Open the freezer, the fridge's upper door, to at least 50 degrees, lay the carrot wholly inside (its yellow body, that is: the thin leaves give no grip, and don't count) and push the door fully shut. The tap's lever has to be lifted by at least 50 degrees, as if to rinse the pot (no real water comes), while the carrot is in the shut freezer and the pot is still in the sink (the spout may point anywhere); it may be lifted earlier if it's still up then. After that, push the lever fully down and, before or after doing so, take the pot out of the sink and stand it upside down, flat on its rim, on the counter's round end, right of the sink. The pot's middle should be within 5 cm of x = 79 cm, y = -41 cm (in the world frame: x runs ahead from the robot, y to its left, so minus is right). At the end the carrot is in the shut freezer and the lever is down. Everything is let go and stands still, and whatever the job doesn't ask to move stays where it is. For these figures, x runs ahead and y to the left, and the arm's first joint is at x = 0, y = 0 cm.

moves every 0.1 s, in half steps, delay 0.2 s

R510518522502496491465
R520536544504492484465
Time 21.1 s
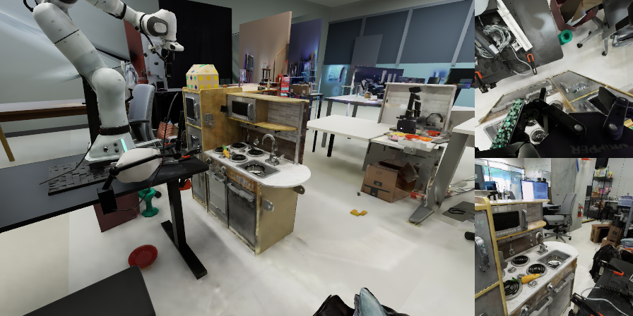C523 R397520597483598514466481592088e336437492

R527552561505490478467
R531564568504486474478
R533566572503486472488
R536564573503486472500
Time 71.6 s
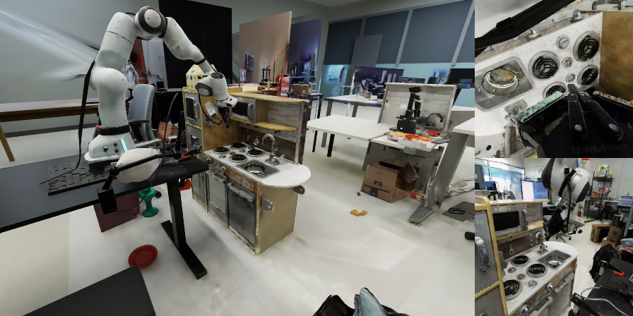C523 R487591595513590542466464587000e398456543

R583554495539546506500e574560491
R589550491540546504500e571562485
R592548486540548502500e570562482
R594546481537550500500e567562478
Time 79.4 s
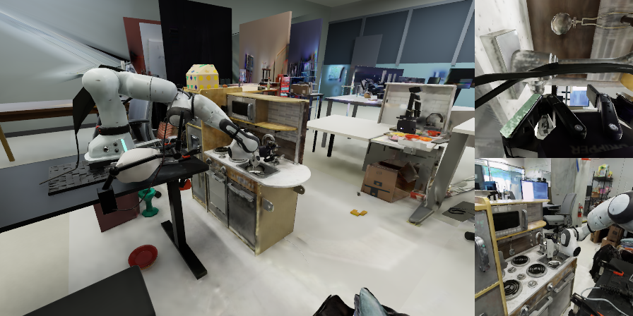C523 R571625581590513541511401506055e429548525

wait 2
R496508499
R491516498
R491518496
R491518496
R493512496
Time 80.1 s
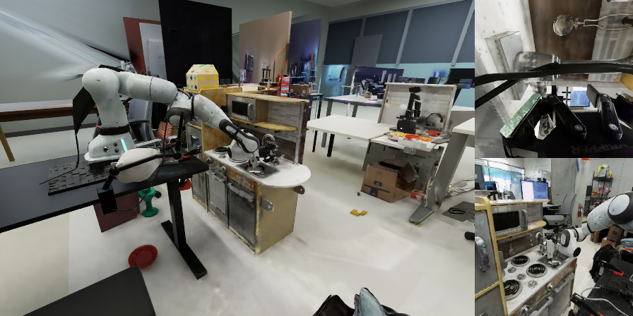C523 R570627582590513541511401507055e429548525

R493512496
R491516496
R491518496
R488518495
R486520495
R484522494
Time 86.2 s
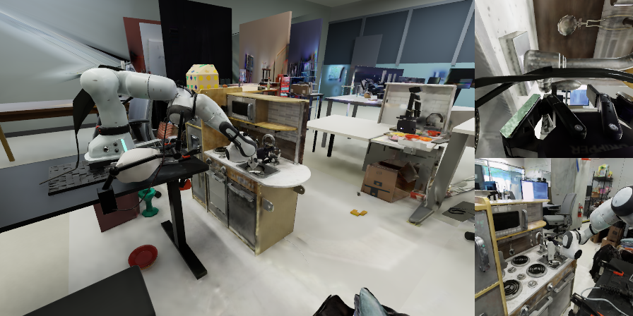C523 R568628580591512540511401506055e432543520

R501506502
R501504502
R501504502
R501504502
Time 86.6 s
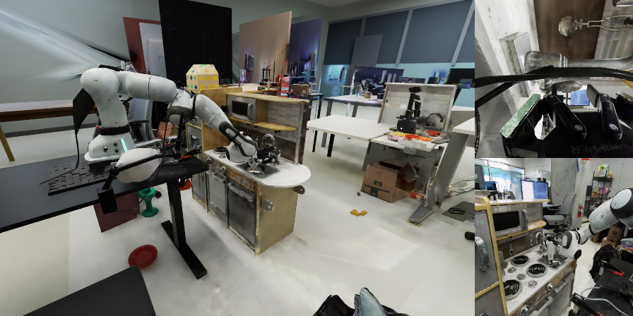C523 R568628581591513540511401506055e431545522

R501504502
R501506502
R500506500
R498508501
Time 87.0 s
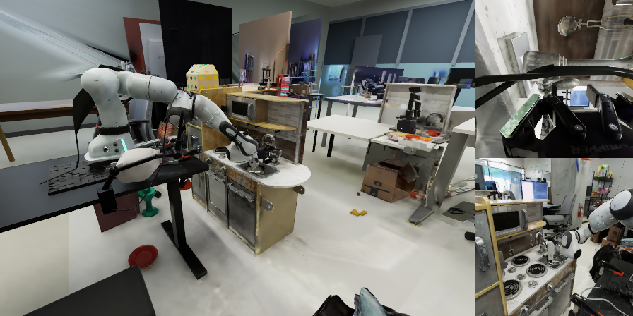C523 R569628581590512541511401506055e431546522

R498510499
R498510499
R498510499
R498510499
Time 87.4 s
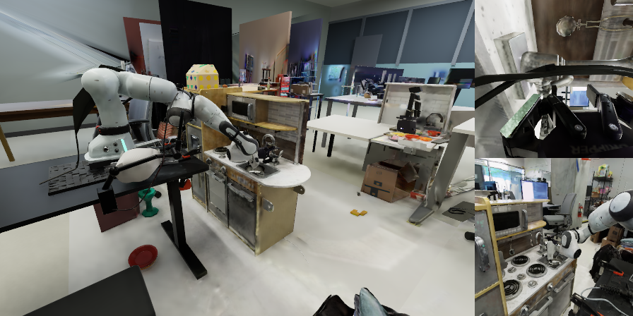C523 R569628581590512541510401506055e430547523

R498510501
R498510501
R501504502
R502498501
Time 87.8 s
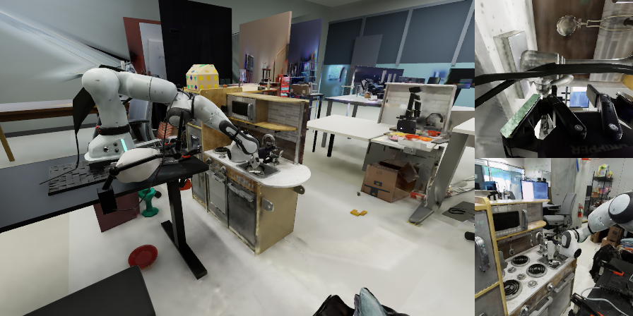C523 R570628581590512542510401507055e429548524

R506494498
R511490493
R517476493
R520466497
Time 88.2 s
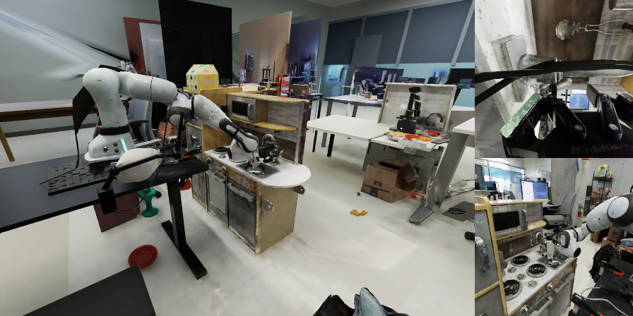C523 R570627583589513543510401508055e429548526

R515474496
R514476496
R513480494
R511484493
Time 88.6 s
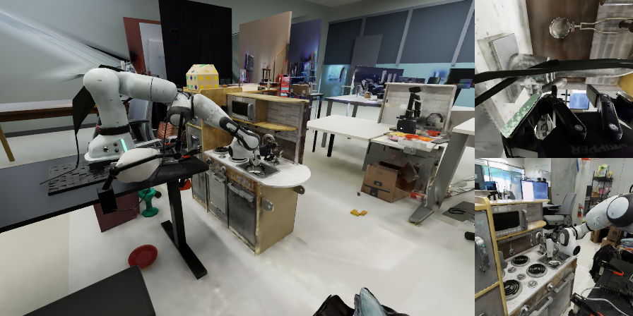C523 R571624583589513543511401508055e428548527

R511484493
R511486493
R509486494
R505490497e503494497
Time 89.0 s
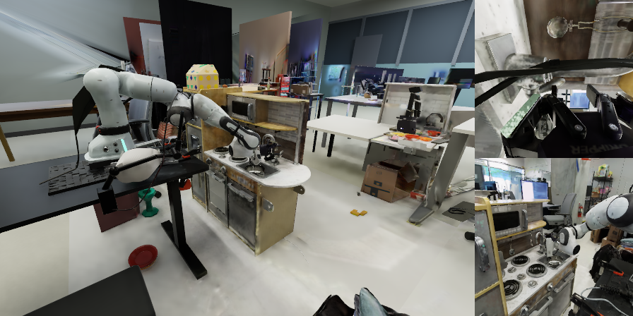C523 R572623583590513542511401507055e428548527

R502494499
R501496498
hold
R499504496
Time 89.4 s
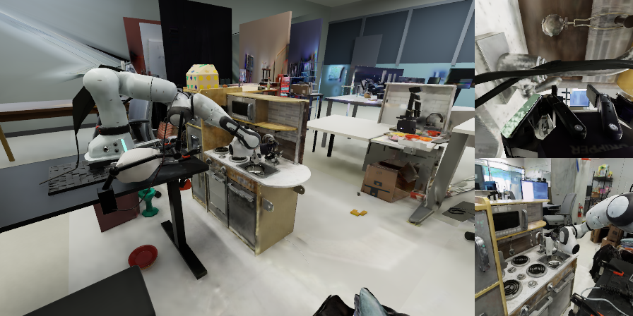C523 R573622583590513541511401506055e428548527

R496506501
R497506503
R497504503
R499502502
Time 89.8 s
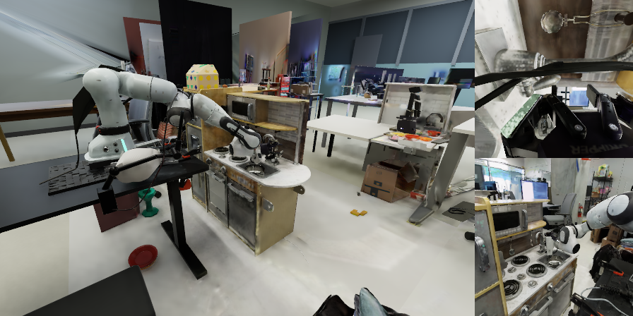C523 R573622582590513541511401507055e429548527

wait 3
R498496501
R496494501
R494490500
R495484497
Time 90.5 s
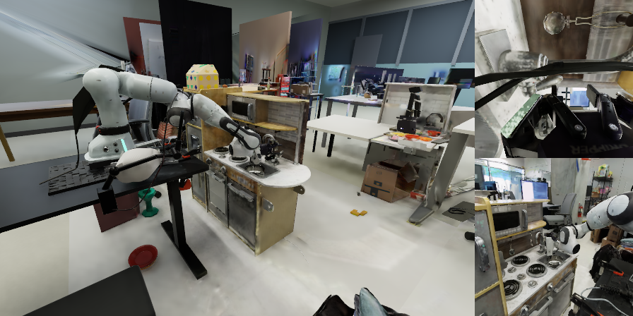C523 R572623582590513541512401507055e429548526

R495480495
R493478496
R491482496
R486488495
